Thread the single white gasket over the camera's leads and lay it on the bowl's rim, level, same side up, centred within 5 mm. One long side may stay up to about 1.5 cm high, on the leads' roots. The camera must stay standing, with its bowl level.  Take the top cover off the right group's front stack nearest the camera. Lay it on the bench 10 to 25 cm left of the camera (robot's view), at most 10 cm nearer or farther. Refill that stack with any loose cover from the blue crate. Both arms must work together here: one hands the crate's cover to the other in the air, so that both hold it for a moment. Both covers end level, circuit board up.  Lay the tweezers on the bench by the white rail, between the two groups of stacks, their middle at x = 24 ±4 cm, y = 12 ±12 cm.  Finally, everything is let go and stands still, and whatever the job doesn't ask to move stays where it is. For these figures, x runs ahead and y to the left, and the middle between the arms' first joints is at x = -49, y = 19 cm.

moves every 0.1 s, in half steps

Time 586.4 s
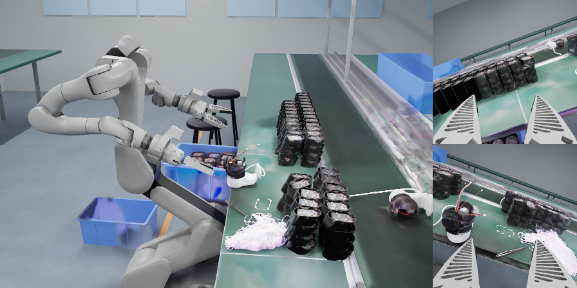C520 R497667627591540489502470405119e341625668 L515657756594532490480530407118e379599824

R518498496504500498460 L493510509505508506484
R537496490508502497460 L486520518509516511484
R576494480515504494467 L466548536519530524492e424428468
R608488473521504490492 L451566551528542533500e410440451
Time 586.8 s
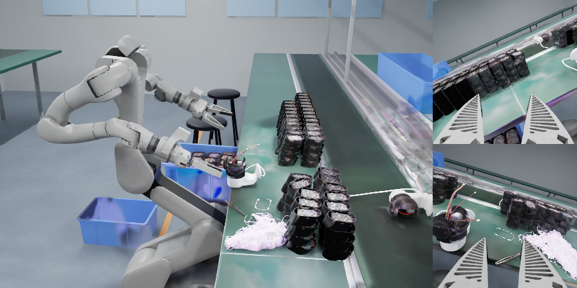C520 R507667624592539491500477403069e351638667 L513661758588541477461535415101e374590823

R631478466525504487500e655644464 L442578576534548539500e436448462
R641474465525504487500e671624460 L438582585536552540500e485456492
R645472465521504488500 L438582585539554542500
R643474467519502488500 L443576574536554540500
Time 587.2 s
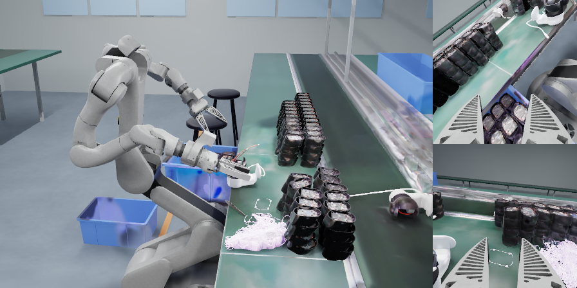C520 R532665617594534494496493400066e382660660 L501676773561570464425537446101e372582821

R635474468513502491500 L446570562534554539500e579488542
R629476468509502493500 L450566560532556537500e589500541
R598478478506500495500 L462566558529552531500
R567482483 L468570558527546527500
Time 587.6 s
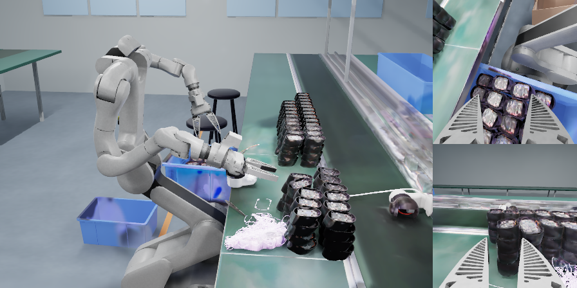C520 R554663612595531495495499400066e406665655 L491690786527590465404523484101e388580829

R531490491 L477584547518532520500
R512494497 L488592539511520513500e556540512
L495574529505510506500e527550505
L518540520
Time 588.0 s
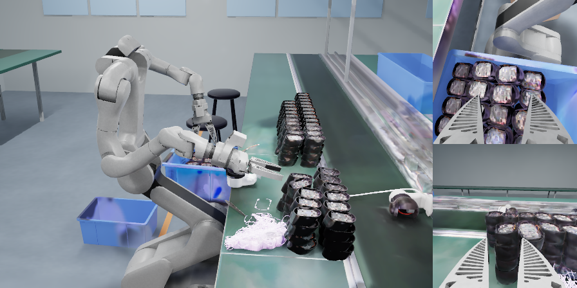C520 R556662611595531495495499400066e409665654 L487706793515594469401515498101e399585832

L515518510
L506506503e500512500
Le496510498
hold
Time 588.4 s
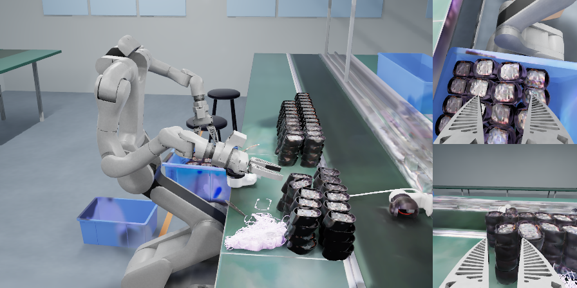C520 R557662611595531495495499400066e410665654 L489708794516594469401516498101e400587832

hold
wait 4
R512506499 L502510496
R522512498 L501522494
R536516496 L507540491e508536499
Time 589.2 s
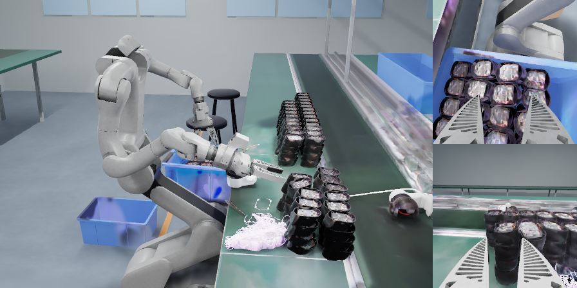C520 R559664611595532495495500400066e411665654 L487712792515594468401516499101e401589832

R546516497500500498500 L511552491e512546499
R544514497 L523542492
R536508498 L524536496
R526504499 L514532499
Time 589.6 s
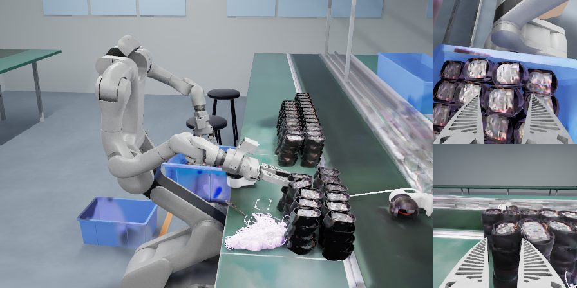C520 R566668610595532496495500400066e416665653 L489721789516593468401516499101e404595832

R518502498 L512526501e510520499
R510498499 L510518501e504520498
R504496500 L514508503
R502496500500500500495 L509504505502498498495
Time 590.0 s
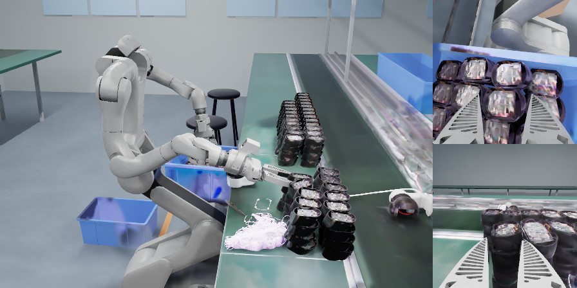C520 R568668610595531496495500400065e417665653 L490724789516593468401516499100e406597832

R502496500500500500495 L505502508502498500495
R502496500500500498491 L503502506502498500491
R500498500500500498491 L500502504500498500491
R500500500500500500491 L500500502500498500491
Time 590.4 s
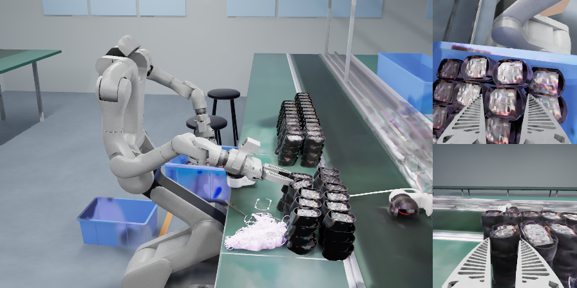C520 R568667610595531496496500400056e418665653 L491724789516594469401517499087e406597832

R500502500500500500491 L500500502500498500491
R500502500500500500495 L500500502500498500491
R500502500500500500495 L500500500500500500491
R500502498500500500495 L500500500500500500495
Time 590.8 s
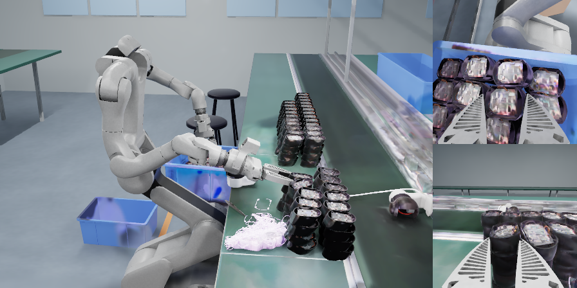C520 R568667610595531496496500400055e418665653 L491724789517594469401517498084e406598832

R500502498500500500506 L500500500500500500495
L500500500500500500495
L500500500500500500506
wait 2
R498490500 L500490500
R498478500 L500480500
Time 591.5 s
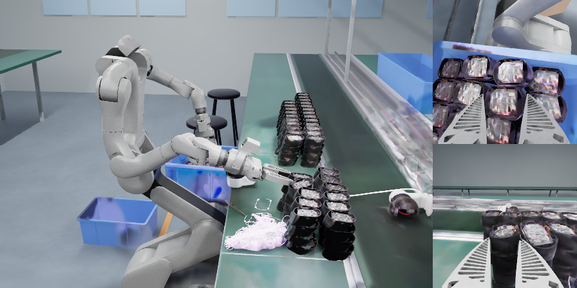C520 R568667610595531496495500400055e418665653 L491723790517594469401517498084e405597832

R497450512500496500500 L500458498
R497420526500494500500 L498442496
R490402555498488498500 L502424484
R482394576498482498500 L507412473
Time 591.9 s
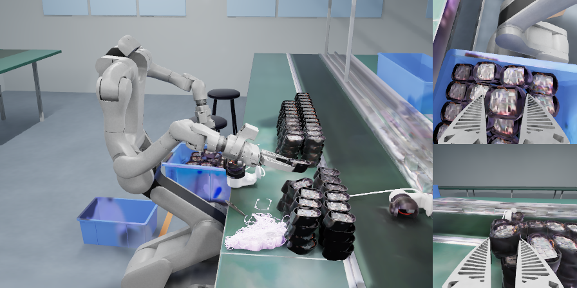C520 R566654618595532502502501400055e421665650 L492710789517594470401517498084e401595831

R470418600498480498500 L516398458
R462440617500482498500 L521390448
R451470632500482498500 L534394436494494499500
R446490634500484498500 L543402431490486497500e524474503
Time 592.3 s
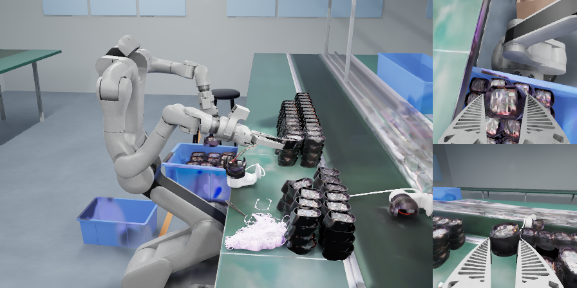C520 R558644643594531514515500401055e419665650 L498689778518593467402517494084e402592832

R444500635500484500500 L555422426481474492500e520482502
R444502635500484502500 L556446420475466493500
R444500635500486500500 L560452417471462491500
R446500634500486500500e440494538 L568448417471460489500
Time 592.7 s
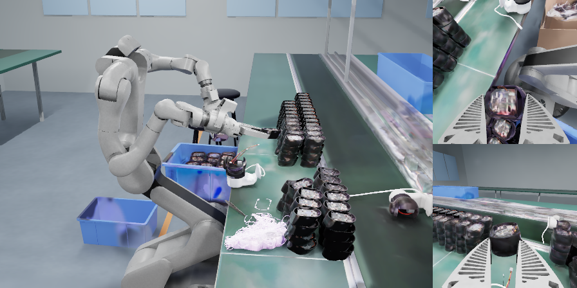C520 R547644672592531525527500404055e407665657 L509678762532584457408518467084e405593832

R447510626500486500500 L570446418470458487500
R448516622502486500500 L574444420470456487500
R452550600500488500500 L572444422472460487500
R456580583500488500500 L571440428474462485500
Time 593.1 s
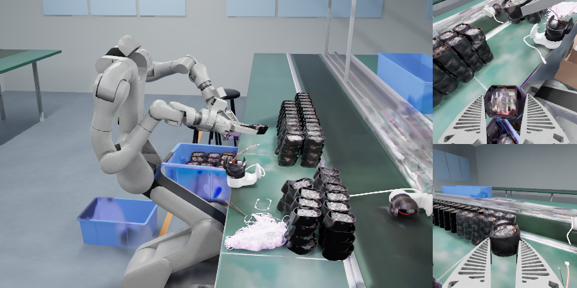C520 R537650694589531534536500407055e391662661 L521670746551573454423513437084e410605831

R459610567500490500500e382468502 L557448448480472486500
R460618560500492500500e397466499 L544456463485482490500e524512498
R470622539 L524474481491492495500e513476507
R479618526500496502500 L509492493
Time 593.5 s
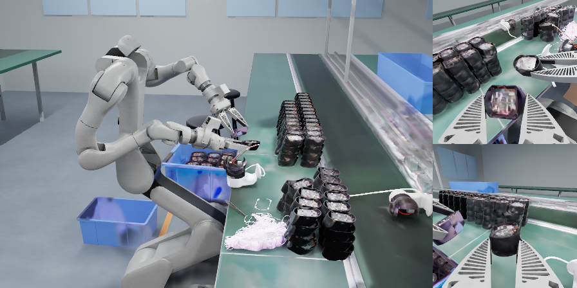C520 R531673704587531538540500408055e374657660 L527664740559566454431512428084e413610830

R489602511
R493588507 L502496498
R496562504 L502496498e500480504
R498542502 L502494498e501476506
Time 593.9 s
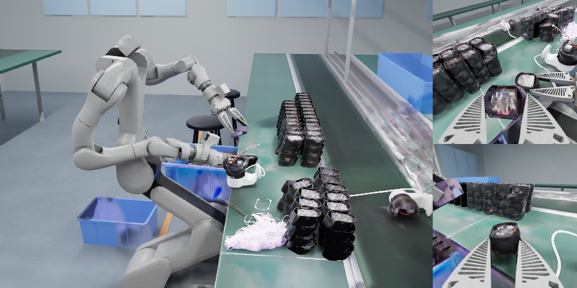C520 R530690706587531539541500409055e371656659 L528664739559566454431512428084e413608830

R502520500
R502510500
hold
hold
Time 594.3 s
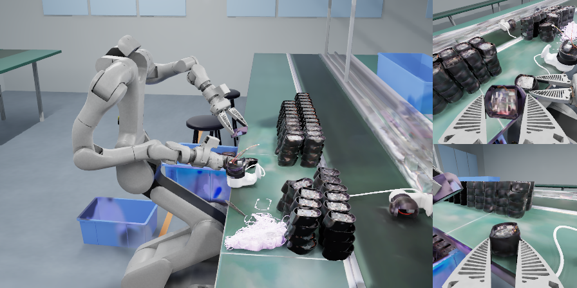C520 R530692706587531539541500409055e371656659 L527664739559566454431511428084e413607830

hold
hold
hold
hold
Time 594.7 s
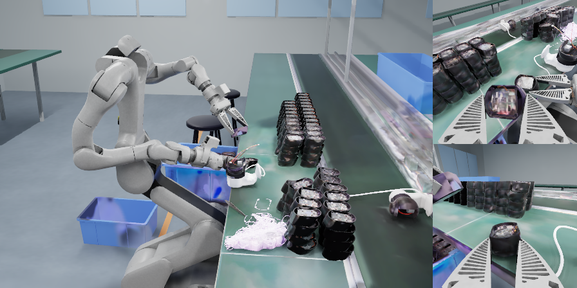C520 R530692706587531539541500409055e371656659 L527664739559566454431511428084e413606831

hold
R502500498500500500529
R502500498500500500529
R500498500500500500517
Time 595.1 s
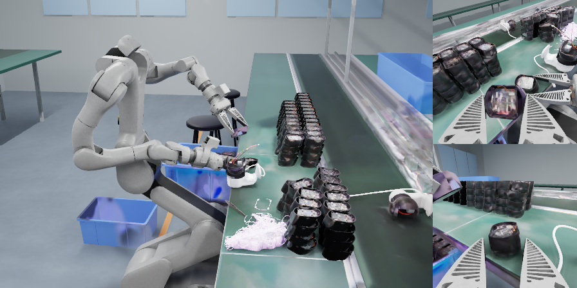C520 R530692706587531539541500409082e371656659 L527664739559566454431511428084e413606831

hold
hold
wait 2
R494490499 L505500491
R487482495 L508500485
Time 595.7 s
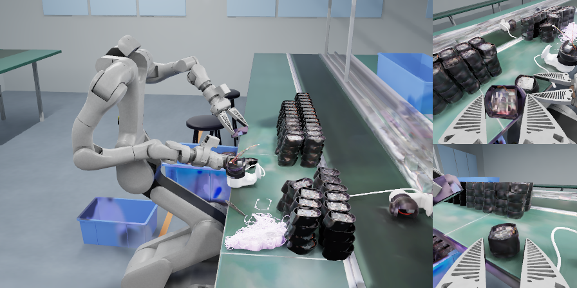C520 R530690705587531539541500409082e371656658 L528664739559566454432511428084e415605831

R477466496495496494500 L517500470
R470456497491492491500 L526498459
R474448505482486482507 L535492450
R481444514475480474507 L539490448
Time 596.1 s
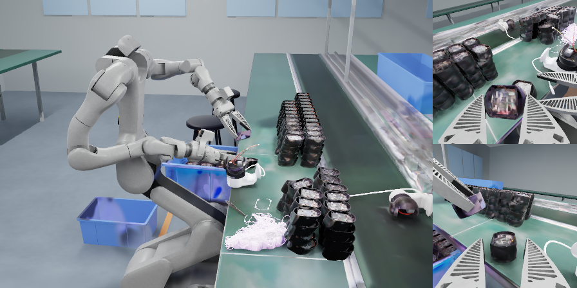C520 R526681704587526541545488412087e368655652 L531666730558567453431509428084e427599830

R486444522471476471500 L539488452
R490442523468474467500 L540486456
R497444524471474469500 L531486469e559446484
R499448524473476471500 L528480481503500494500e539488492
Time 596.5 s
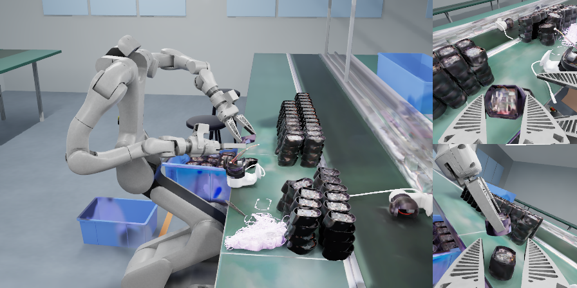C520 R524671708584518551554461425089e370657640 L535668722558568454432509428084e439587828

R510460523480484478500 L523470486501500492500
R519472526486488485500 L519466492501502492500
R527486531493494493500 L504490498e498542504
R535496529 Le496558504
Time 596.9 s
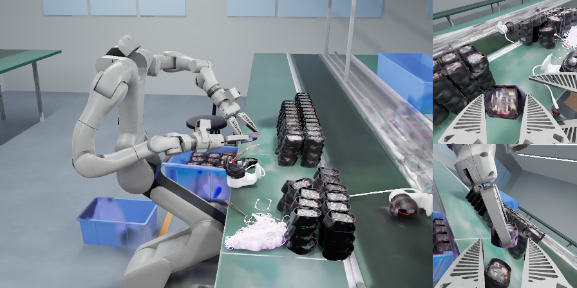C520 R528666713582515555554450432089e377659637 L538665721559566454432511428084e442591828

R535498527
R535498525 L504496500
R524498520 L504498502e498552498
R518500514 L500500500e498570498
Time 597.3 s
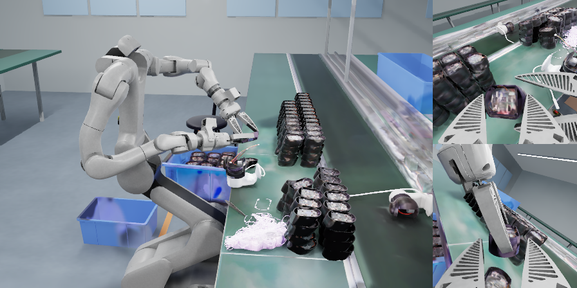C520 R534666717582515555554450432089e383662640 L538664721559566454431512428084e441597828

R507500509500498500495
R502502504500498500495
R500502502500500500490
R500500502500500500490
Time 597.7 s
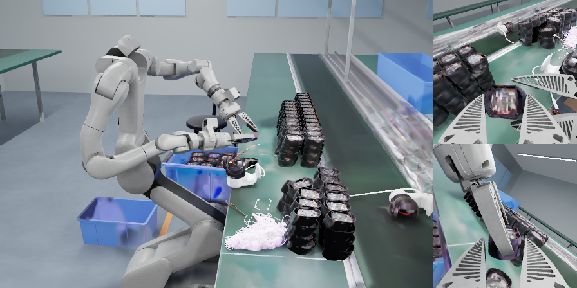C520 R535666718582515555554450432077e384662641 L538664721559566454431511428084e441601828

R498498502500500500490
R498500502500500500490
R500500502500500500490
R498500502500500500490
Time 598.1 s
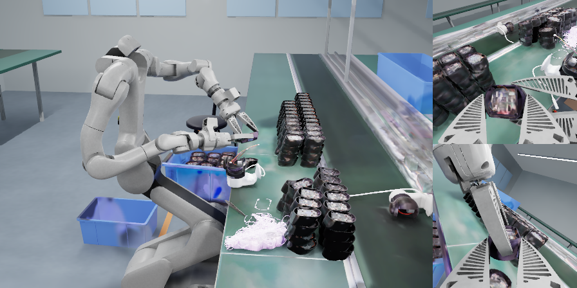C520 R535666718582515555554450432061e384662641 L538664721559566454431512428084e441602828

R498502500500500500490
R500502500500500500490
R500502500500500500495
R500500500500500500495
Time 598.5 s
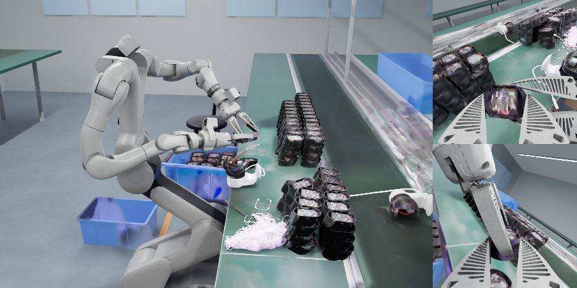C520 R535666718582515555554450432059e384662641 L538664721559566454431512428084e441602828

R500500500500500500495
R500500500500500500505
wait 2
L500500500500500500519
L500500500500500500519
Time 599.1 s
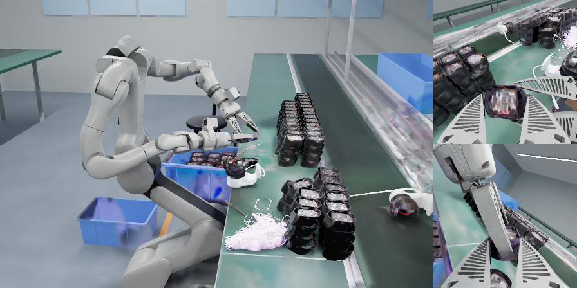C520 R535666718582515555554450432059e384662641 L538664721559566454431512428094e441602828

L500500500500500500513
hold
hold
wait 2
L491490507
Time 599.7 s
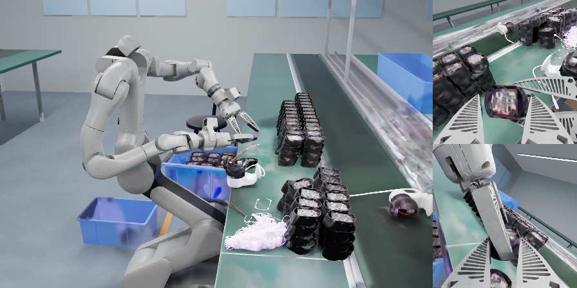C520 R535666718582515555554450432059e384662641 L539663721560566454432512428100e440602828

L479478514
R499492494504500502500 L450476525e451522509
R499486488507502505500 L433468533499502506500e437530509
R496462466520508514500 L436482527499502508500
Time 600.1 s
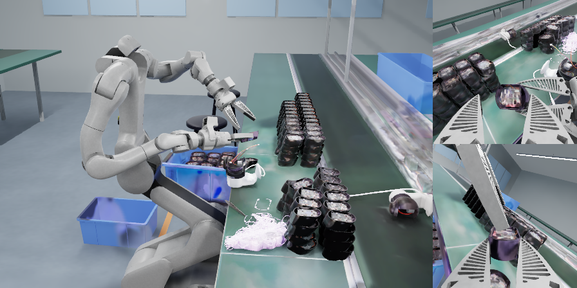C520 R535664716583515554555454430059e383662642 L533653727562564455432514428100e432604829

R495442450530512521500 L447498516499502508500
R491424437539516526500 L473500507
R489416431543516530500 L486506499e488480505
R498424420539518526500 L489506495e494470505
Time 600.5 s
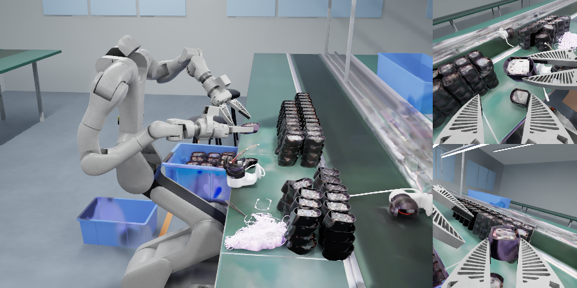C520 R534649703585516549552484416059e381661651 L528652729560565454432512428100e427604830

R507434411534518521500 L491510495
R525458393521518512500 L496506498
R541474377511520505500
R549486372504520502500
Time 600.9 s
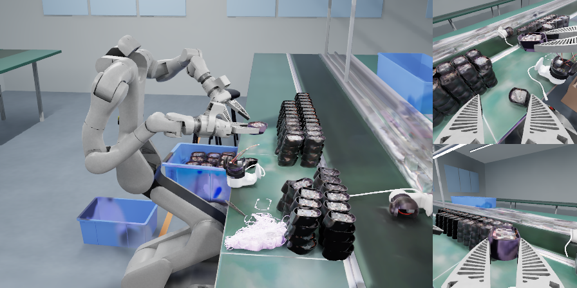C520 R539643679590518539540499408059e388662658 L528652729560566454431512428100e427603830

R553490370504518500500 Le500484502
R555494368502518500500 Le500484502
R555494370502518500500
R555492370502518498500
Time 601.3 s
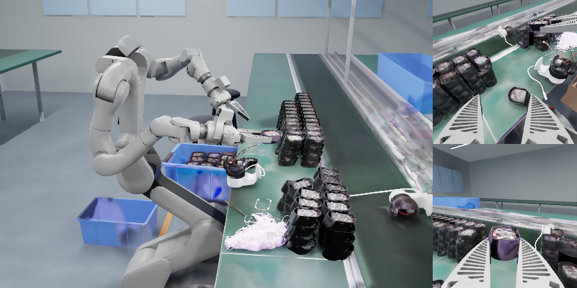C520 R550643651595518526527500404059e400665656 L527653729559566454431511428100e426601830

R557492369502518498500
R555502376500518498500
R554510382500518498500
R549532394500520498500
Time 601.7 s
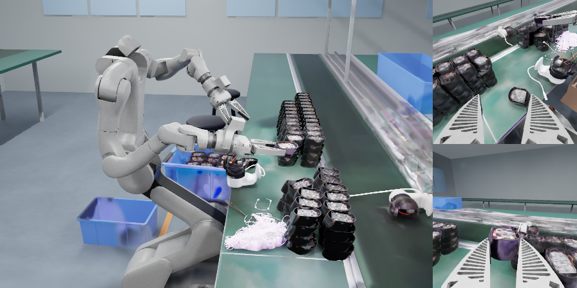C520 R560646626597518513513500401059e411665653 L527653729559566454431511428100e426601831

R546548403500522498500
R536562422500518498500
R530568437500514498500
R518562462500508500500
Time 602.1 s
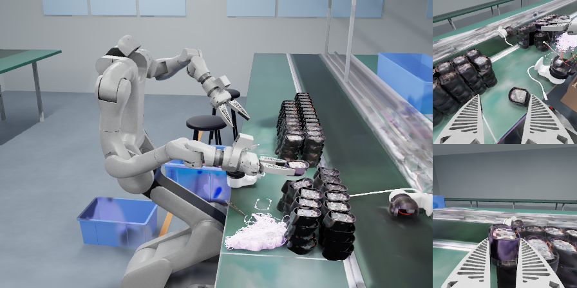C520 R567659612598518502503500400059e413665654 L527653729559566454431511428100e426601831

R510556479
R505540489
R501534492
R499520494
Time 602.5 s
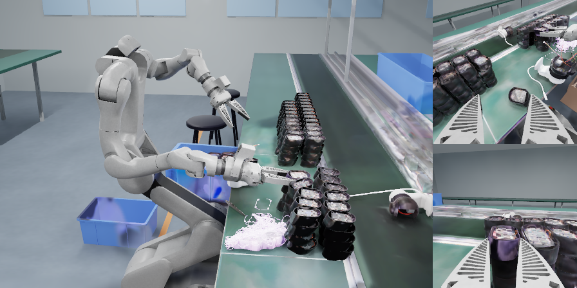C520 R568667611598518502502499400059e413665654 L527653729559566454431511428100e426601831

R500512496 Le500490500
R500504496 Le500490500
R498504496 L498504498
R498504496
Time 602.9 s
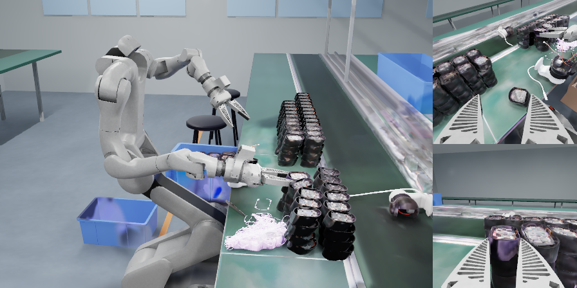C520 R568667611598517502502499400059e413665655 L528652729559566454431512428100e426600831

R498502496
R498502496
R498502496
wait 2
R500502498500502500514
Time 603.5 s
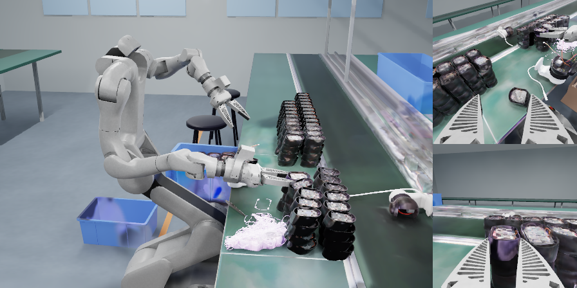C520 R568667610598517501501500400060e413665655 L528652729559566454431512428100e426600831

R500502498500502500508
hold
hold
hold
hold
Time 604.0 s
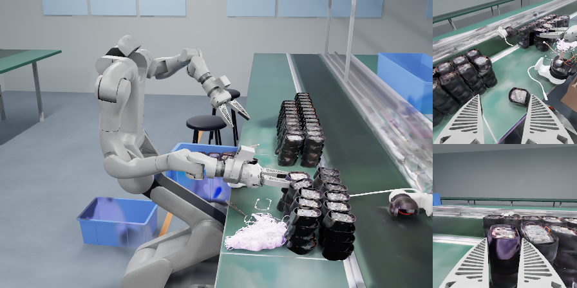C520 R568668610598518501501500400067e412665655 L528653729559566454431512428100e426600831

R486496501 L491504487498502498520
R472494503 L483508474494502497520
R450494501496490502495 L462518442485508495512
R434496499493480507495 L447524419479510494500
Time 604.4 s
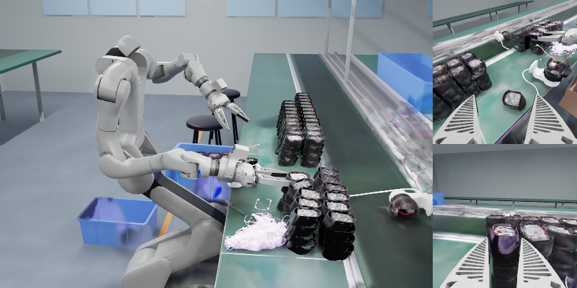C520 R561666610598518504505498400063e408665651 L524655721560561448430509430118e422607830

R431500495479460514490 L434526402475512493500
R438504498470444519490 L431526399473514491500
R443506490464436522490 L433528396473514493500e455532489
R449502489464432522490 L437530398475512495500e483514494
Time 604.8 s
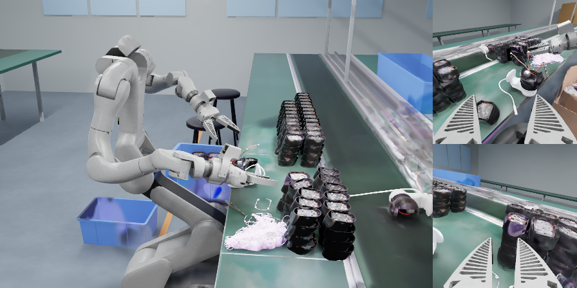C520 R548669610586535537544484412046e406661624 L512660701558547434424503435118e414619827

R452496485462432520490 L456530402483512496500
R452492481462434518490e547400336 L476530408487512495500
R452494483462432520490e550378348 L506518419493508491500
R451502473460432520494 L516512424495506490500
